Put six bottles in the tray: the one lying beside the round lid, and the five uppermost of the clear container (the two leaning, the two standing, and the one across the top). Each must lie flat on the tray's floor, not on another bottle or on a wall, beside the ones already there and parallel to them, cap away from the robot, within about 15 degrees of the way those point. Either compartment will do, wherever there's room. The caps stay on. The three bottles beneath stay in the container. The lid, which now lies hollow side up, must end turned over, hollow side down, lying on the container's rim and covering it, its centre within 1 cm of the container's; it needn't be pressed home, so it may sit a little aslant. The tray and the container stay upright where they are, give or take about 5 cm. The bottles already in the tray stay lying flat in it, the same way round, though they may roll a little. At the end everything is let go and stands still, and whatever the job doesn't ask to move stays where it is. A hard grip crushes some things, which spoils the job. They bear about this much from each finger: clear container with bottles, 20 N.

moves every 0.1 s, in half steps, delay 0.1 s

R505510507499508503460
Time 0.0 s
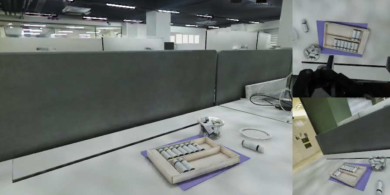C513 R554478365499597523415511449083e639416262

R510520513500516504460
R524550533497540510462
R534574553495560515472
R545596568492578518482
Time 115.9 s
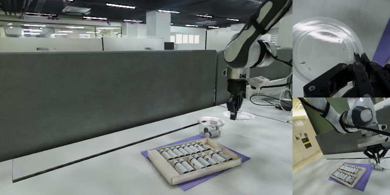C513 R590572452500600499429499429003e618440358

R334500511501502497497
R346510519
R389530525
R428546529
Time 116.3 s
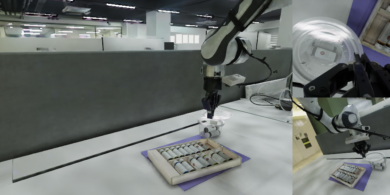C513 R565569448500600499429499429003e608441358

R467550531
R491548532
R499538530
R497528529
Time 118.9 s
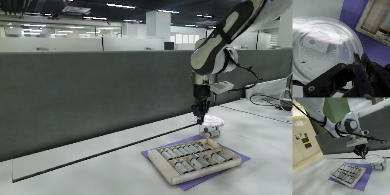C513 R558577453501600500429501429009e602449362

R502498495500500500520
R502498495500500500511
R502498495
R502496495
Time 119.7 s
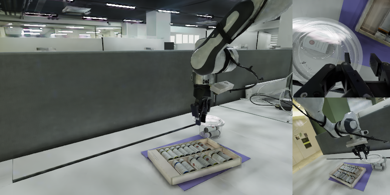C513 R558577452501600500429501429034e603449361

hold
hold
R498488501505500496500
R496476502509500490500
R492470497523500478500
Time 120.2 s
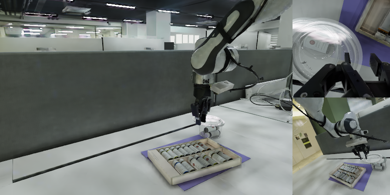C513 R558576452502600501429502430034e602448361

R488470492535500464500
R484480481547500451500
R479490474557500443500
R479500476564500435500
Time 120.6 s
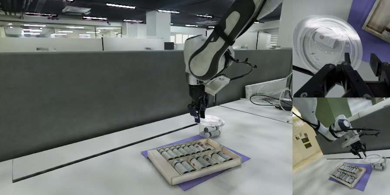C513 R557573452520596519432528432034e592445354

R484510481571500430500
R491516493575500429500
R496524506578500425500
R500526522574500427500
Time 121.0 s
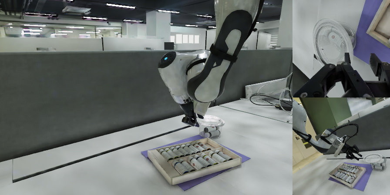C513 R555573446550572548449569449034e572448341

R498522538571498430500
R497518551563498442500
R497514555553496450500
R498510555538496465500
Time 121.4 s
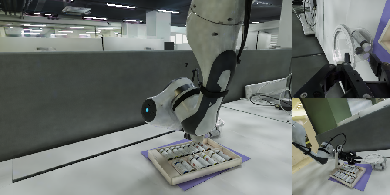C513 R558576446567536565475593475034e555465332

R499506550525496477500
R496502543516498485500
R495498535509498490500
R491498525506500493500
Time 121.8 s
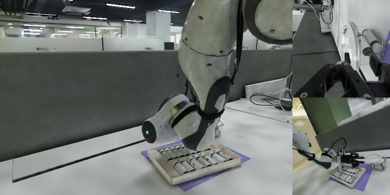C513 R560577451570521569485598485034e552477331

R490502519504500494500
R489506515504500494500
R490508513504500494500
R489508511502500495500
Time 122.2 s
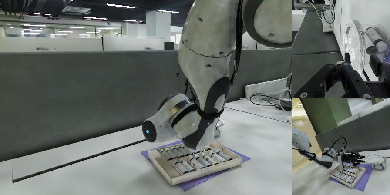C513 R561576453569520569485598487034e552477332

R489508511502500495500
R489508511
R489508509
R490508506
R491506504
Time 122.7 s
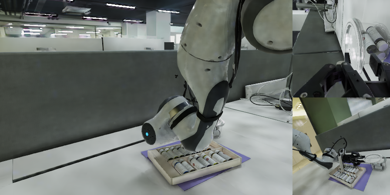C513 R560577454570517570487598488034e552480332

R494502500
hold
hold
R503498497
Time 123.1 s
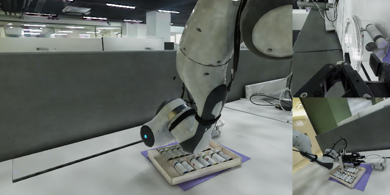C513 R559578454570516570488599489034e552481332

R503498497
R502498495
R502498495
R502498495
R502498495
R502498495
R502498495
R504500494
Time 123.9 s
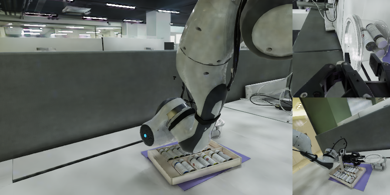C513 R559577454570517570488599488034e552481333

R505500496
R505500496
R503500497
hold
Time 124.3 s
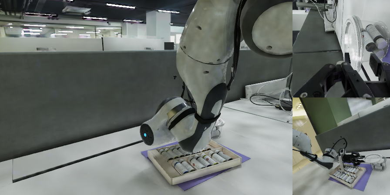C513 R559577454570517569488598488034e552481333

hold
hold
hold
hold
R500500500502498499465
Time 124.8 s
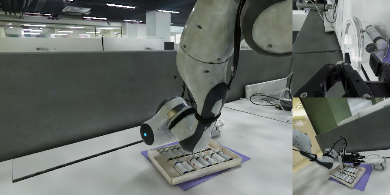C513 R559577454570518569488598487034e552480333

R500500500502498499465
R498500501502498499469
R498500501502498499479
R496500502502498499487
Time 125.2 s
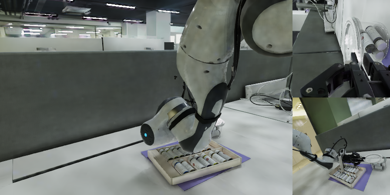C513 R560577454570518569488598487012e552480333

R496500502502498499487
R499500503502498499487
hold
hold
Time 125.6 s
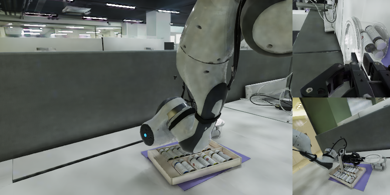C513 R559577453570517569488598487012e552480332

R500498504
R500498504
R499492503
R500488500
R502474495
R503464490
R504446488
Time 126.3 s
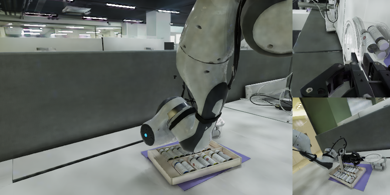C513 R560576454570516570489599488012e552480332

R505432485
R507426491479496485490
R511424495458492465490
R515434500429486436490
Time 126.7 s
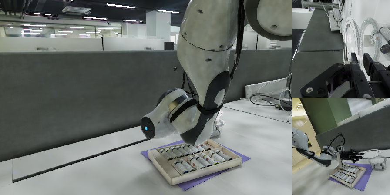C513 R560567453570514570494599486012e552474329

R517442504411482418490
R517460506396480402490
R518474508392478397490
R513488506417484423490e531464533
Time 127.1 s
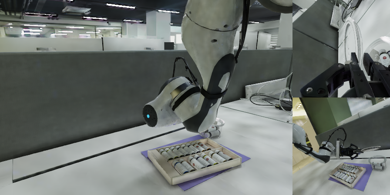C513 R562559454569514571535579450012e554466330

R513492506413484419490e531470535
R511492506409484414490
R509490505426488429490
R509488507418486421490
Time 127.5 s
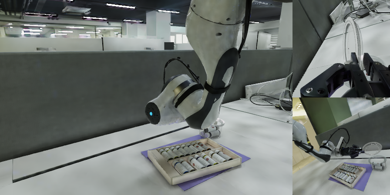C513 R563559455569515571565532431012e556464333

R507486508413484414490
R505488507428488430490
R508494510421486422490
R507498512410484411490
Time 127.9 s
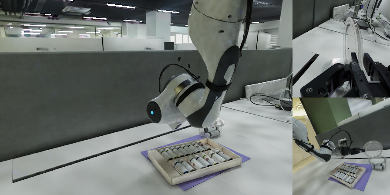C513 R565558456569515571572477435012e558463335

R510508515396482398490
R509514518391480391490
R509520522395480396490
R508526525401482400490
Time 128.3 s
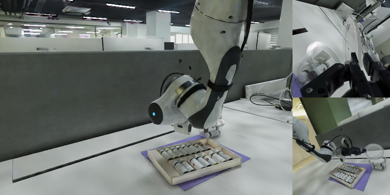C513 R567560457569515571552421467012e560463337

R508530525423486421490
R507534527443490439490
R503530523467494462490
R499526520482498477490
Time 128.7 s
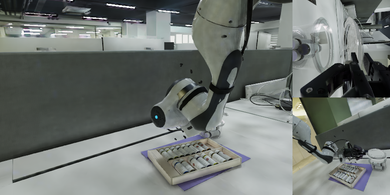C513 R569563458569516571518402505012e561465340

R496516517490500487490
R493508516494502491490
R493504516498502494490
R495502515
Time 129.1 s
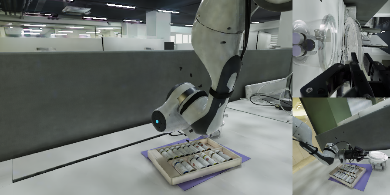C513 R569566459569515571512401510012e560467341

R497502514
R499502513
R498504512
R499504509
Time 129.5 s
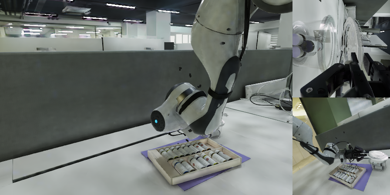C513 R568566460569515571511401510012e561468342

R498502505
hold
hold
hold
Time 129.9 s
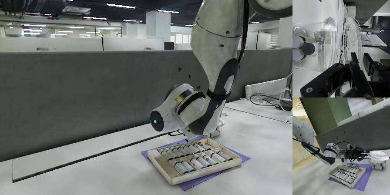C513 R568566461570515570511401510012e561469343

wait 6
R501508497
R499518498
R499524498
R499528498
R497526499
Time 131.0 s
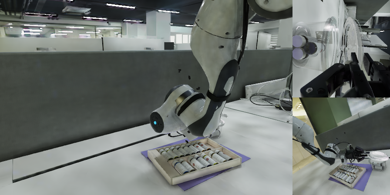C513 R568568460570515570510401511012e561470343

R496524502
R491522499
R487522494
R486522493
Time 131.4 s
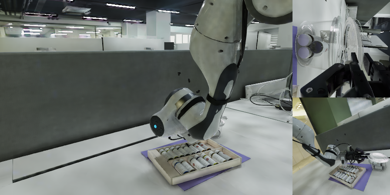C513 R568570460569515571509401512012e561472343

R487520488
R487522490
R488524487
R491526489
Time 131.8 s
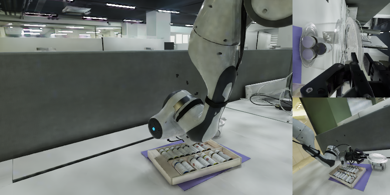C513 R566571459569514571509401512012e560473343

R494522490
R497516493503504503490
R497516493502504506490
R497514493502504506490
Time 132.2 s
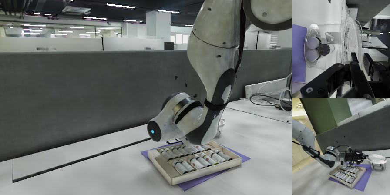C513 R565573458569514571508401512012e560474343

R498514494502504506490
R498514494502504506490
R500514494502504506490
R500514494502504506490
R500514494
R500514494
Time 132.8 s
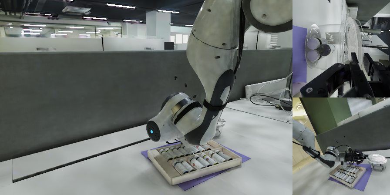C513 R565573458570514570510401510012e560475343

R500510496
R499506498
hold
hold
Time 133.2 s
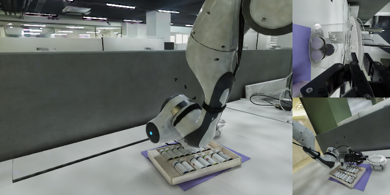C513 R565575457570515570511401510012e559476343

hold
hold
R501498502500500500514
R501498502500500500507
R501498502500500500507
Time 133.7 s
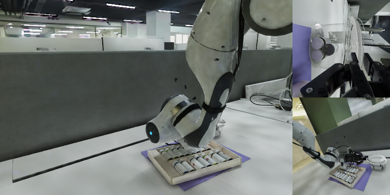C513 R565575457570515570511401510016e559476343

hold
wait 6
R486500486
R471500471
R457494457
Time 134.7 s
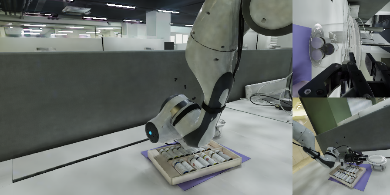C513 R564575457570515570511401510019e559476342

R450484447
R455466447501502497530
R463450452501502497530
R475432459501504497540
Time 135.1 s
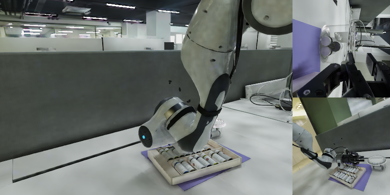C513 R557576452568516571511401511027e557476340

R485420463499504498538
R494428470499506498540
R502440473497506497533
R507456475497506497524
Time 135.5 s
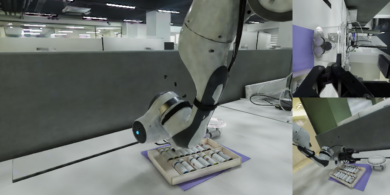C513 R553569449568515572512401509063e556472337

R508468477496504495515
R508474477496504495506
R507476480498504494500
R505476481
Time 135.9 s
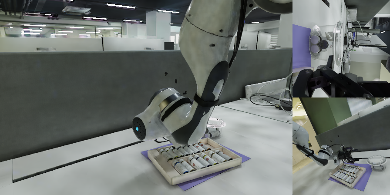C513 R553568449568516571512401510083e557469336

R503474481
R502478484
R502484488
R501490493
